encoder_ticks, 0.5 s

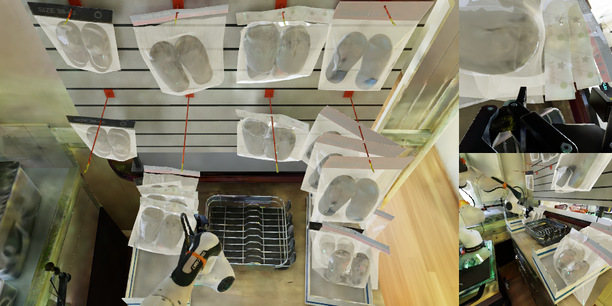R joints -71 -32 85 -144 145 137 -9, 583 163 200, 81 43 -40, 54 -26 80, 75. Camera -16 2 1504, 59 2 -80, 3 -100 0
1236,1684,3020,405,3696,3602,1941,75

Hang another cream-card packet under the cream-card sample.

1073,1686,3178,510,3686,3631,1956,75
